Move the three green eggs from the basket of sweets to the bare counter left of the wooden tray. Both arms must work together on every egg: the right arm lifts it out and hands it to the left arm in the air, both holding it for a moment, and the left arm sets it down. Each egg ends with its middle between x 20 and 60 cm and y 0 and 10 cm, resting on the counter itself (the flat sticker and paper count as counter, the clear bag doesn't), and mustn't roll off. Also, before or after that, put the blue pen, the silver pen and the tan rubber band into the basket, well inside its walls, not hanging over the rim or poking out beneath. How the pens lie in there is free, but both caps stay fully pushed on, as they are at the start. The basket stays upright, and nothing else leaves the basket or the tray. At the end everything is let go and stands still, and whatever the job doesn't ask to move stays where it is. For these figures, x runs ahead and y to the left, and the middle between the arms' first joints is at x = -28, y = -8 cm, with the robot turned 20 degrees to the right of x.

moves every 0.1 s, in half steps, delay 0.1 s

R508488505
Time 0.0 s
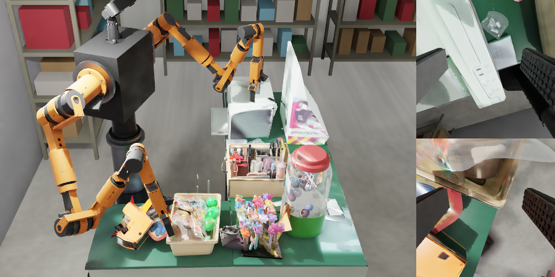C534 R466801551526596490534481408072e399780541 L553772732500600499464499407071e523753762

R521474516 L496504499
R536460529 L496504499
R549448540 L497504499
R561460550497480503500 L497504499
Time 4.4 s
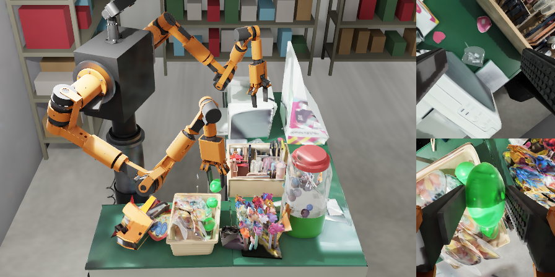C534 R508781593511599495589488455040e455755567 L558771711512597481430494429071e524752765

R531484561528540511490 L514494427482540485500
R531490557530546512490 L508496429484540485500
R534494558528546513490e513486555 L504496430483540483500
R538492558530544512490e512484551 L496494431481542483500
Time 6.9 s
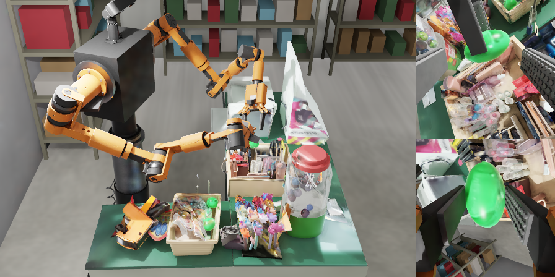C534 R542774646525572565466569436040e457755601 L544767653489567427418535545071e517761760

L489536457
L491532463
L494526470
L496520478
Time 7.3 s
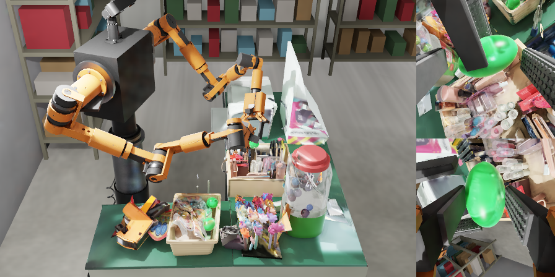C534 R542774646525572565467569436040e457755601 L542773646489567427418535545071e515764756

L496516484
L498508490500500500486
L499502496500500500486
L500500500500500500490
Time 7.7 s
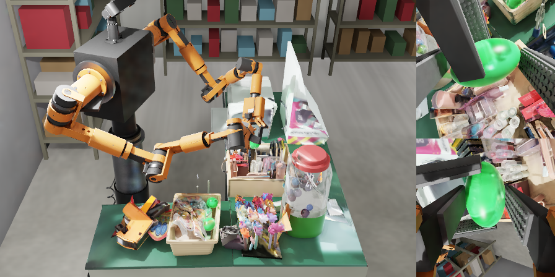C534 R543774646525572565467569436040e457755601 L541776643488567427418535545066e514765754

L502500499500500500495
L502500499500500500495
L500500500500500500495
L500500500500500500505
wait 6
R500500500
R501502502
R500500500500498500514
R500498500500498500512e501502478
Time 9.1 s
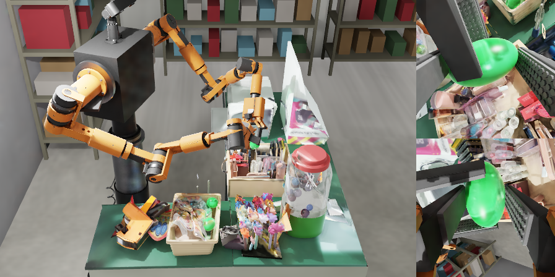C534 R543774645525572565467569436040e457755600 L541776643488567427418534545063e514765754

R499496498500500500509e500504477
R499496492
R495486485
R491476476
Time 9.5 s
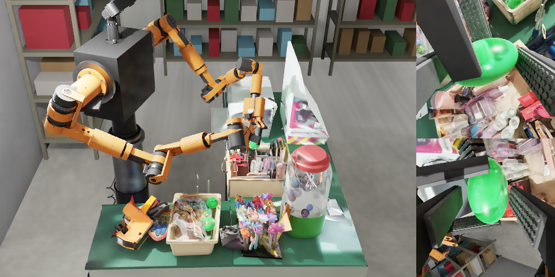C534 R542773645524572565467570436050e457755598 L541776643488567427418534545063e514765754

R483462453497498499500
R475456437e509490442
R469478432487476494500e516476426 L503488509
R466504429477452489500 L503478520
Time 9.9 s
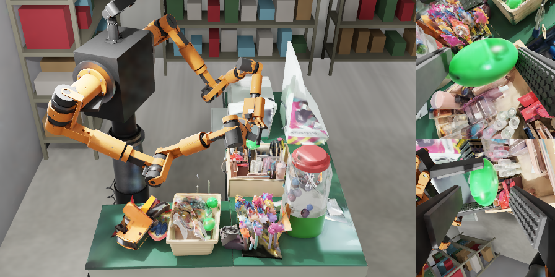C534 R537765635523573565471569433050e459753590 L541775643488567427418534545063e514764754

R463516428475450490500 L519474540506496500500
R463520426475450490500 L534474560513494500500
R463520428475450490500 L555488576524490502500
R463522426475450490500 L574504588533484503500
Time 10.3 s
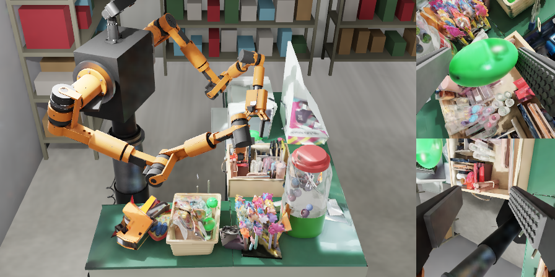C534 R529768621506583556507556417050e463746578 L546772653490572432416531545063e518759758

R463522428474450488500 L580508590535484502500
R463524426474450488500 L578508591535484502500
R461524427475452490500 L580508590537484502500
R461524429473452491500 L580508590537484502500
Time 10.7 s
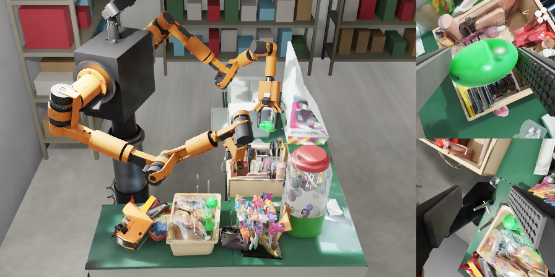C534 R521773606495592540545538419050e463743572 L563774672495588452410517541063e527745761

R463524426473450491500 L580508590537482502500
R462524424475450490500 L580510590537482502500
R462526424474452488500 L577530583537482502500
R463526426472452489500 L572550576537482503500
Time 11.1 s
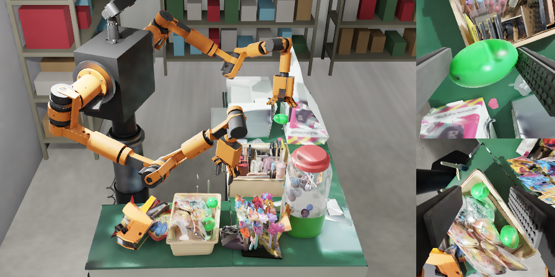C534 R513777591493598518576517438050e461745566 L580777692499598478405506531063e533732760

R463534422478460493500e466534459 L558576555520490503500
R465540415483470495500e458540456 L547594536
R468546418490486497500 L533608522
R472548423 L526612512
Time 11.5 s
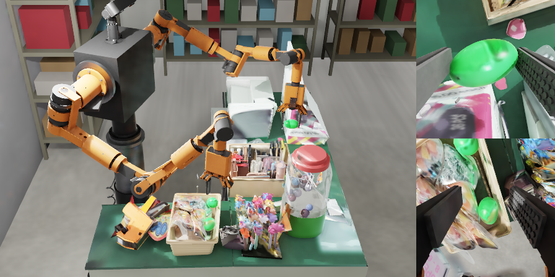C534 R505784575496600503592505460050e454752558 L593793703499599490403501526063e534728756

R477538442 L520598508
R485526465 L515580505e489522476
R494514483 L511554502
R497506492 L506534500
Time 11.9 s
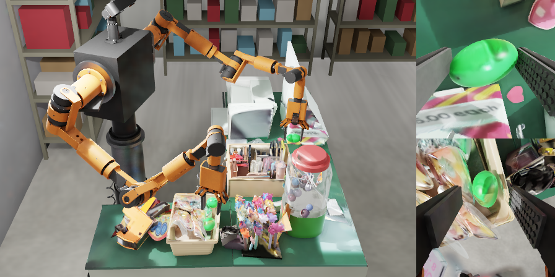C534 R502791565496600501591504460050e447756551 L597813705498600490403501525063e532733753

R499502496e501506508 L502516499
R499502496e502506510 L500504500
hold
hold
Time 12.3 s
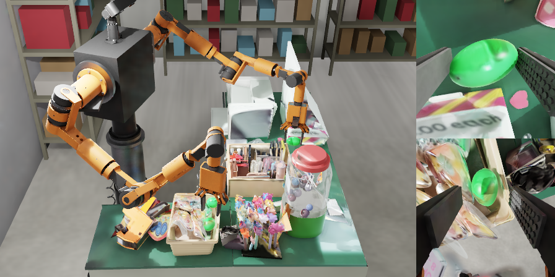C534 R501791564496600501592504460050e447757552 L597816705498600490403501525063e532733751

hold
hold
hold
R497516499500502500500 L500514500
R497532499 L500528500
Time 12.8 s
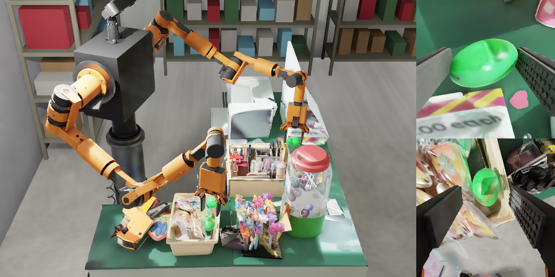C534 R501792564496600502592504460050e446758552 L597816705498600490403501525063e532733751

R496550499 L500538500
R496560499500502500500 L499544498
R496548499 L499536498
R496534499 L500526500
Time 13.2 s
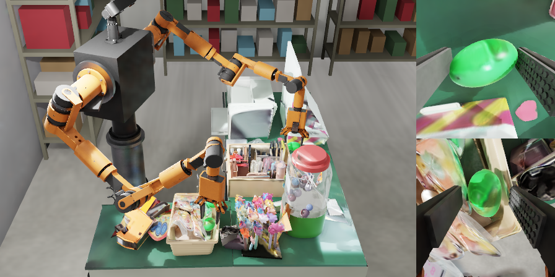C534 R501802564496600502591504459050e443762553 L598824705498599490403501525063e531734749

R498516501501500502480e495512515 L500514500500502500514
R500504500501500502480e502506516 L500504500500502500510
R500500500500500500486 L500500500500500500508
R500500500500500500491
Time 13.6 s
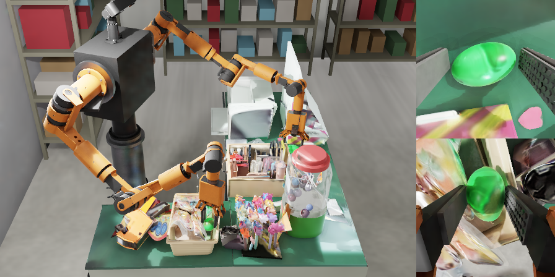C534 R500805564496600502591505459039e442764554 L598827705498599490403501526069e531735748

R500502500500500500491
R500502500500500500491
R500484500 L500490500
R500466500 L501478502
R500440500 L501462502
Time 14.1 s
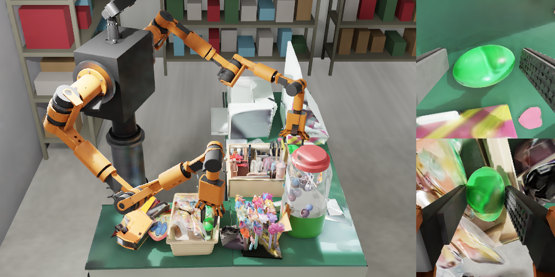C534 R500803564495600502591505459040e443763555 L597825704498599490404501527070e531735748

R501420504 L499452504
R511416536 L499436503
R518418572 L496422501
R525444597 L496414499
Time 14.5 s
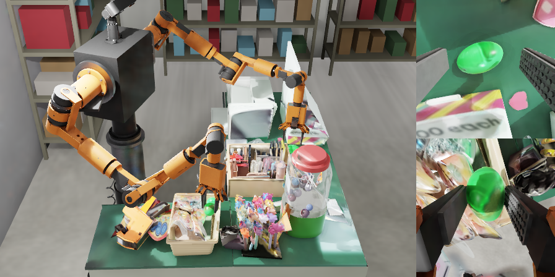C534 R501787569495600502591505458040e450756557 L596815705498600490404500527070e532733752

R529468615 L496410499
R533478614502502499490 L492408495
R536480606504506501490 L488408491
R535486590515526505490e526476578 L478414480
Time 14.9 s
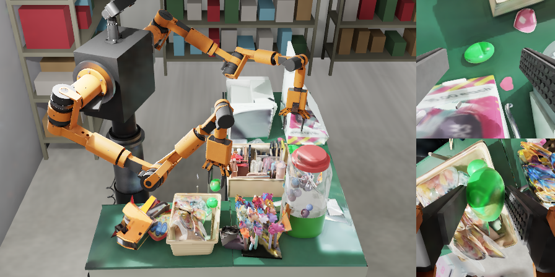C534 R508780592495600503590506457040e459750572 L594795704498600490404500527070e534728754

R532490569523544511490e516480562 L468420469497500499500
R531492563524548513490 L456436456484502504500e495514498
R533494561523548511490 L446448445473504508500e490530502
R536492559523548511490 L441460438471504508500
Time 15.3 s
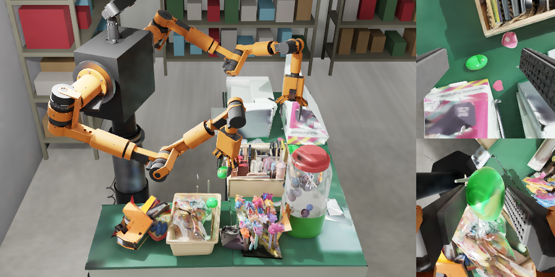C534 R515778607491598520570520432040e463746585 L587778696497598482404502527070e534727754

R538492558523548511490 L436474436474504510500
R538494558525548510490 L436480434476504509500
R538494558525548510490 L436484434475504507500
R538492558525548510490 L434486435475504507500
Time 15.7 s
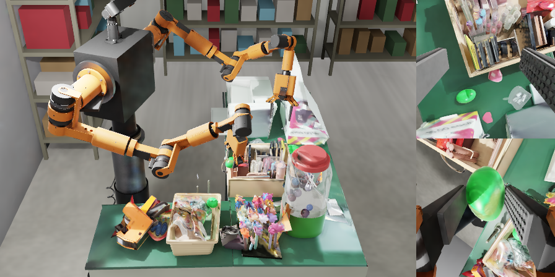C534 R524776620496592540538539416040e464744591 L574772682490592463404501529070e531735754

R538494558525548510490 L432486435476504509500
R538494557523548511490 L434484435476504509500
R538494558523548511490e484524521 L436484434475504507500
R536494559523548511490e482530519 L440486439479502508500
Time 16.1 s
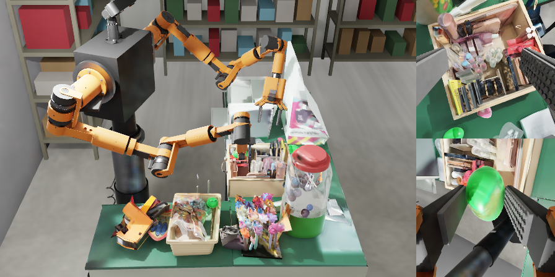C534 R532775632506583556501556417040e462747598 L560769668483583447405501532070e526746751

R537494555523546511490 L442488445481502507500
R532496548520540508490 L454488455482504504500
R528496541517534507490 L463490462485502505500
R517498530512522504490e486522507 L473494473491500503500
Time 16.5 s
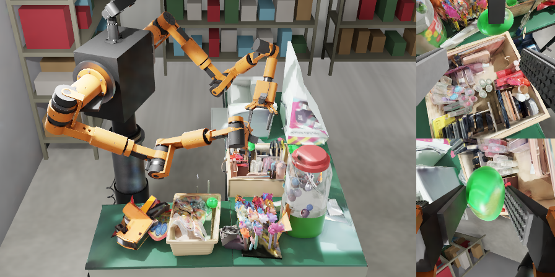C534 R540774643521574563471567431039e458752603 L549766657479574437406502533070e521753747

R511498517507514502490e490520489 L483496483494502502500
R506500506503508501490 L493498492
hold
hold
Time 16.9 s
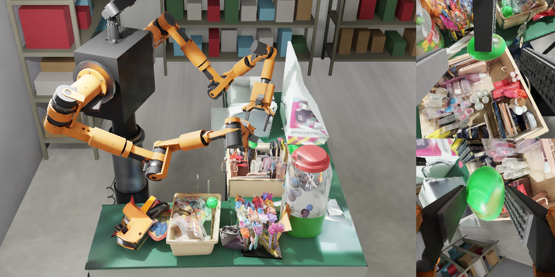C534 R542773646526572565463569438039e456755604 L546765654477571434406501534070e519756745

hold
L495508493
L492516484
L489528474
L484536468
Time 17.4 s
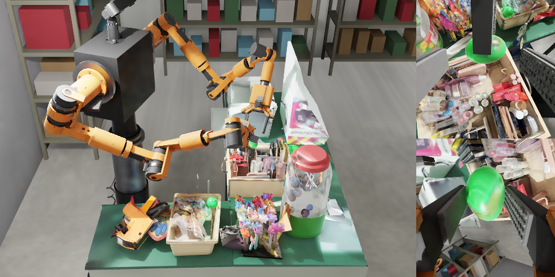C534 R542773646526572565463569438039e456755604 L544767652477571434406501534070e518757745

L485532471
L489526476
L493520481
L495516485
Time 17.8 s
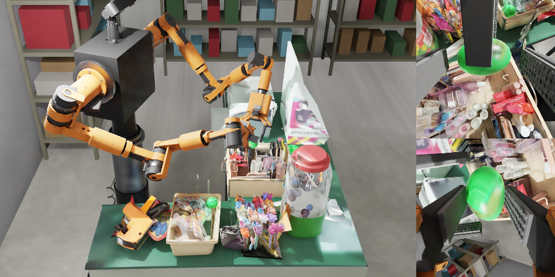C534 R542773646526572565463569438039e456755604 L542774646477571434406501534070e515760742

L497510492500500500479
L499504498500500500479
L500500500500500500484
L500500500500500500493
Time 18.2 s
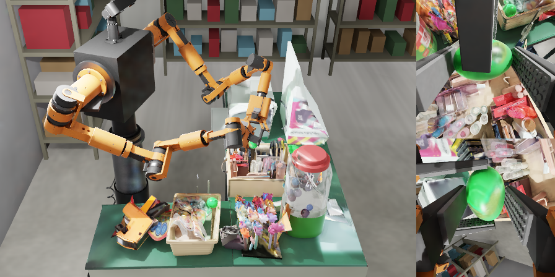C534 R542774646526572564463569438039e456755604 L541775644477571434406501534056e514761741

L500500500500500500493
L500500500500500500493
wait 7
R500500500500500500514
R500500500500500500512e501506474
R499498498500498500510e501506468
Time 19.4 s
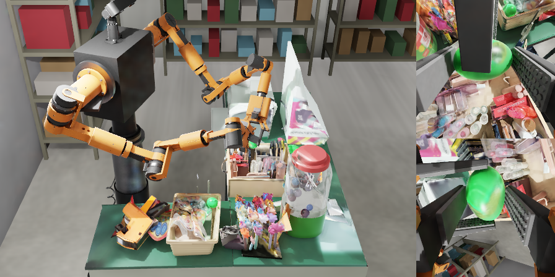C534 R542773647526572565463569438045e456755604 L541775644477571434406501534056e514761741

R497500492
R495484485
R489472476
R478462452e506498451
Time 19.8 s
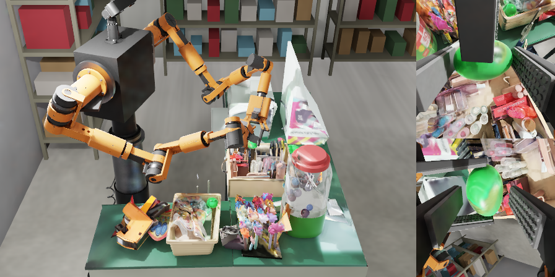C534 R541772644525572564463569437049e457755599 L541775644477571434406501534056e514761741

R470456434498498501500e508496435
R455492412489486500500 L503486509
R440528398483476500500 L508474521
R433544392481476501500 L507472549508496497490
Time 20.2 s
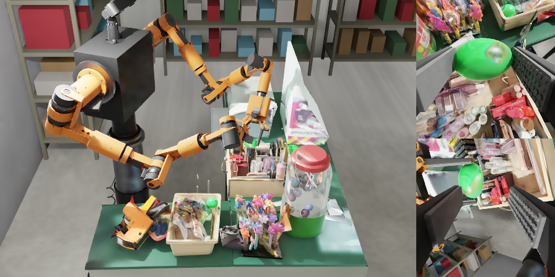C534 R531768626520576562470565430049e457755586 L541774646476571434406501534056e515760743

R436546395481478501500 L505476573518490496490
R434550394482476502500 L501494602530484494490
R434548394482476502500 L497512620540480492490
R436552400479476501500 L494518624542478493490
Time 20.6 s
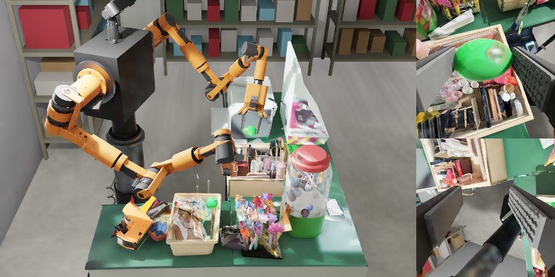C534 R519776606510583555483556419049e453758573 L541771663484582445403498525056e518758748

R434558401479474501500 L493516626542480493490
R445568437490486502500 L495526621545478490490
R457576469 L494536617547476489490
R469562490 L495564598532484495490
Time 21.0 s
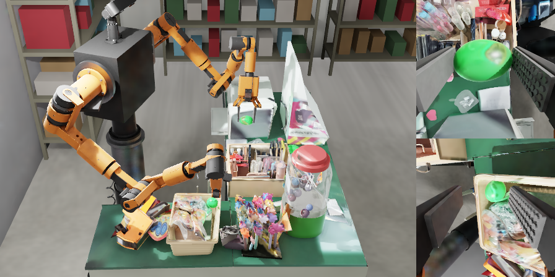C534 R507789590503589546494546412049e446763563 L540776690498596474400499507056e520757755

R482540498 L498590575518492498490
R489520500 L496612548510496498490
R494506500 L497618522
L497604514
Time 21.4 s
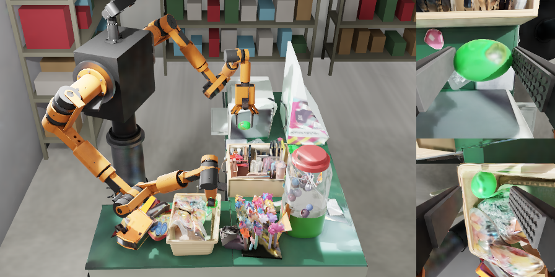C534 R503797589503589546494546412049e440769562 L540795703502599486400502501056e514765765

L498590511
L498564507
L499538503
Re503500508 L499518503
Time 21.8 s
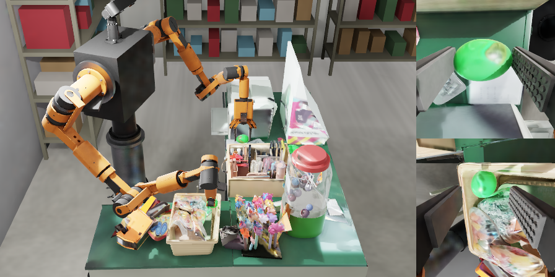C534 R503797589502589546494547412049e440769562 L539813705501599486400501500056e506772772

Re503500509 L501506502
hold
hold
hold
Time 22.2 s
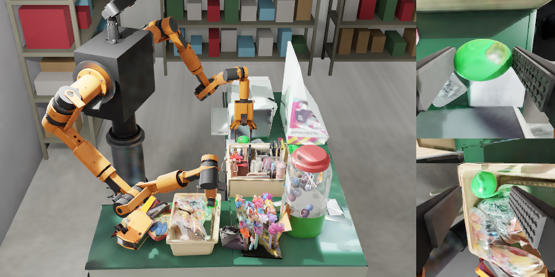C534 R503797589503589546495546412049e440769563 L539814705502599486400502500056e506773773

R501514508 L500514500
R502530518 L500528500
R501548527 L498538501
R502558533 L500544500
R499546526 L500538500
